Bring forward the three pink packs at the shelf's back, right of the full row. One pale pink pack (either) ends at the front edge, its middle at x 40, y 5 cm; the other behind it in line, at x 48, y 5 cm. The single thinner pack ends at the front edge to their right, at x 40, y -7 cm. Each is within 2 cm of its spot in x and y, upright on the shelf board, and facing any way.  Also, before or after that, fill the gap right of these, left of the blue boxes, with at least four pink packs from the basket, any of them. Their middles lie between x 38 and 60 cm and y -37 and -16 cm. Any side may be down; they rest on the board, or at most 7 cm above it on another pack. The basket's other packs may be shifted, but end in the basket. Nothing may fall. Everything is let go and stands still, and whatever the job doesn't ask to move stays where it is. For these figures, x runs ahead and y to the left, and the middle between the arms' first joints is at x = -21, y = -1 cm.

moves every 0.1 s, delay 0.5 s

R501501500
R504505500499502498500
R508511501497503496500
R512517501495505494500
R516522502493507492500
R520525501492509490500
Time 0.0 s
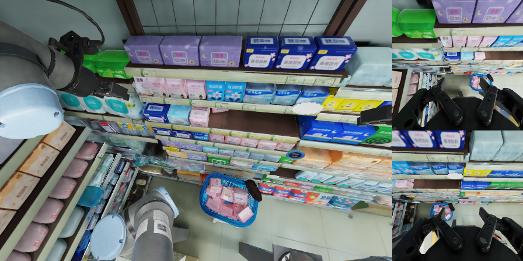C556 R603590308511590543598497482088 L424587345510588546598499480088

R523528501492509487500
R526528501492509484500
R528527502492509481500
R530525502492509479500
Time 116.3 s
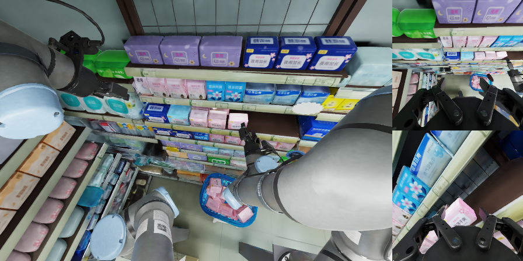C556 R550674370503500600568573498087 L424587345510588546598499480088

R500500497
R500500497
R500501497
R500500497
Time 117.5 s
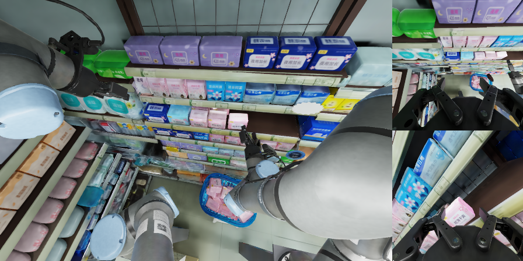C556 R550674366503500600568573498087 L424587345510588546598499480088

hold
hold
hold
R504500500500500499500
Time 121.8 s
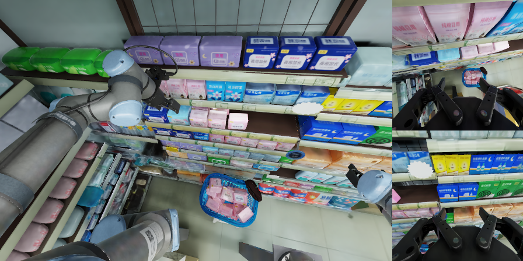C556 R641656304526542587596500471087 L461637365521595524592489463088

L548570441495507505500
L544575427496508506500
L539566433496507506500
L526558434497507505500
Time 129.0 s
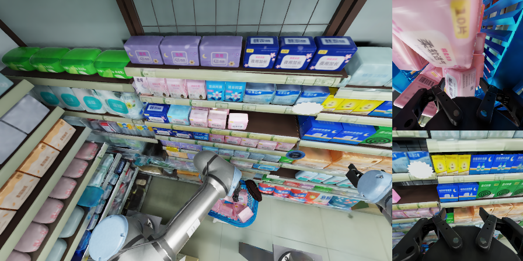C556 R641656304526542587596500471087 L552835312529593477538511592088

L501503498
L501503499
L501503499
L501503499
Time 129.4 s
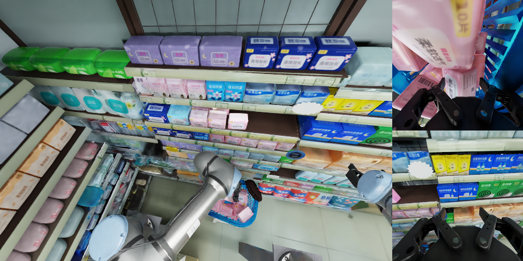C556 R641656304526542587596500471087 L553836312529593477538511592088

L501502499
L501502499
L501502499
L501502499
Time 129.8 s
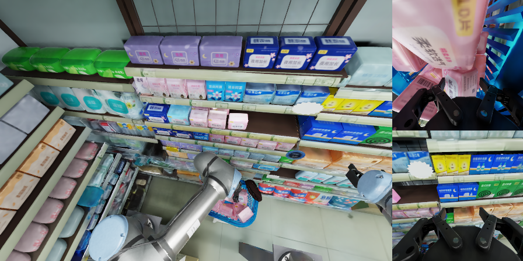C556 R641656304526542587596500471087 L553837311529593477538511592088

hold
hold
hold
hold
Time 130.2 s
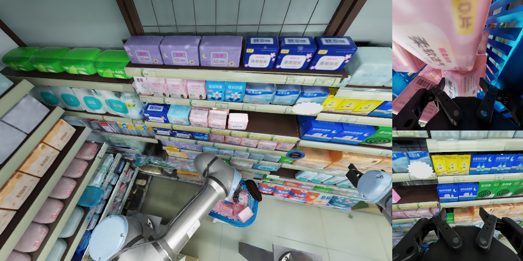C556 R641656304526542587596500471087 L553838311529593477538511592087

L500500499500500500460
L500500500500500500460
L500500500500500500460
L499499500500500500460
L499499500500500500460
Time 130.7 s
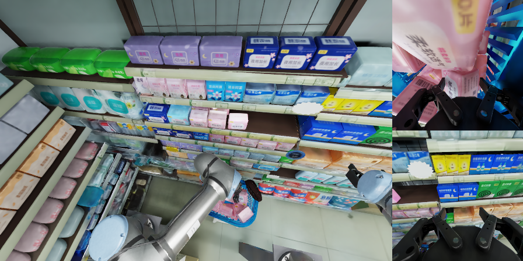C556 R641656304526542587596500471087 L553838311529593477538511592087

L499499500500500500460
L500499500500500500460
L500499500500500500460
hold
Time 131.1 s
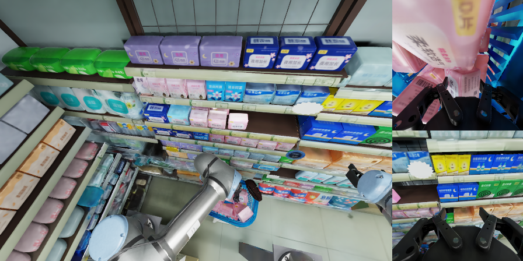C556 R641656304526542587596500471087 L553838311529593477538511592073

hold
hold
hold
L498494501
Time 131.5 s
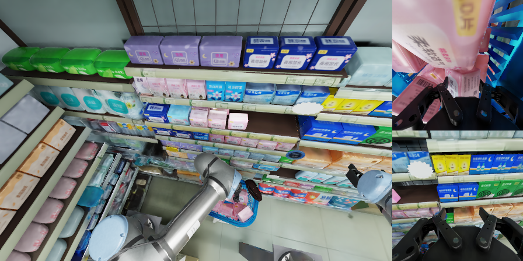C556 R641656304526542587596500471087 L553838311529593477538511592072

L496488502
L495484502
L496483503500500500460
L496483503500500500460
L496483504501500500460
L497488503501500500460
L497488504501500500460
L497486504500500499460
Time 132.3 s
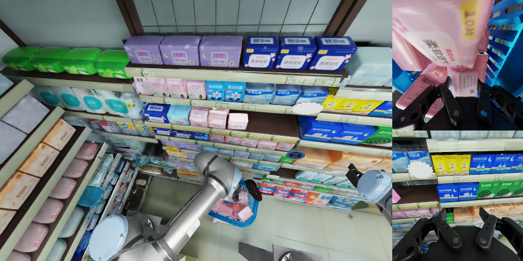C556 R641656304526542587596500471087 L552835310528593476538512592064

L496483504500500499460
L496483503500500499460
L496483503
L496482504
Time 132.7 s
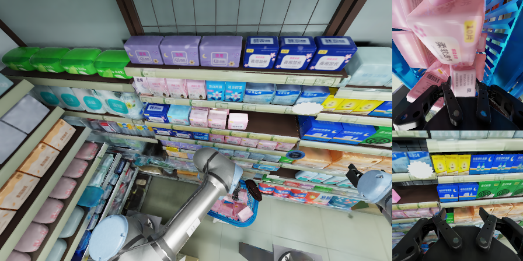C556 R641656304526542587596500471087 L550830311528593477538511592057

L498488504
L498488503
L497487503
L495482503
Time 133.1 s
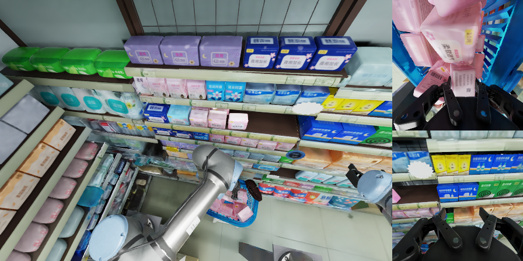C556 R641656304526542587596500471087 L548825311528593477538511592056

L496482504
L496483504
L496483504
L497488503
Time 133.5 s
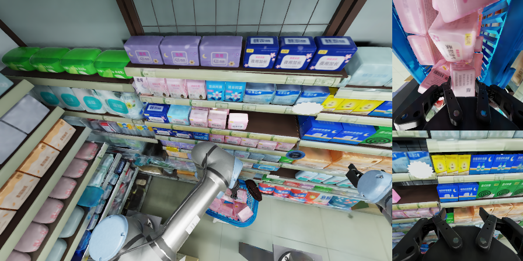C556 R641656304526542587596500471087 L547820311528593477538511592056

L498487503
L497486503
L496483503
L496483503
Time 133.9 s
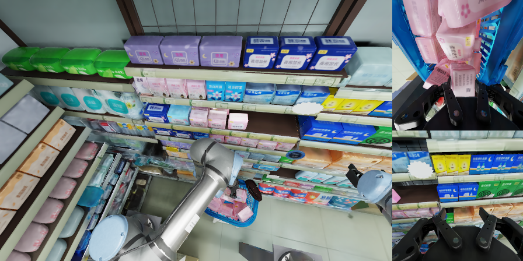C556 R641656304526542587596500471087 L545815312528593477538511592056

L496483504
L495482504
L497488503
L499494502
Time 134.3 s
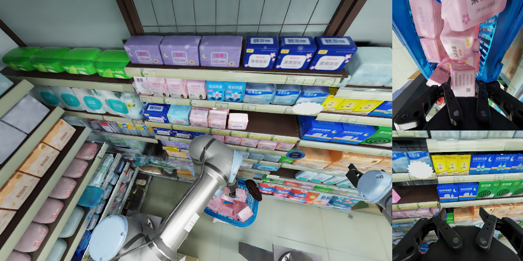C556 R641656304526542587596500471087 L543810312528593477538511592056

L501498502
L501498502
L501499502
hold
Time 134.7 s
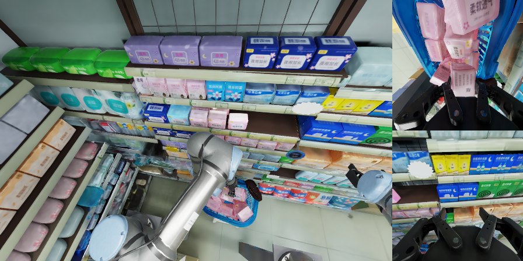C556 R641656304526542587596500471087 L541805313528593477538511592055

hold
hold
hold
L501498502501501500490
